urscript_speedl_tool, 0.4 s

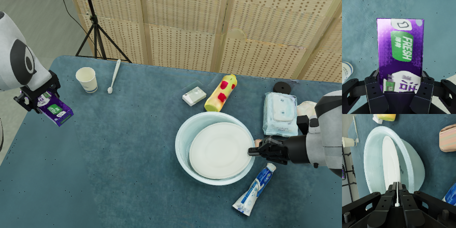R 251 723 326, -72 65 24, 61 76 -20, 2. L -404 701 490, 0 100 0, -61 0 -79, 58. Camera 847, 0 84 54, 100 0 0

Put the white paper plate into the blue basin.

speedl(in_tool([0.001, 0.000, 0.001, 0.00, 0.00, 0.00]), a=5) # right
rq_move(255) # right
speedl(in_tool([0.000, 0.000, 0.000, 0.00, 0.00, 0.00]), a=5) # left
rq_move(201) # left
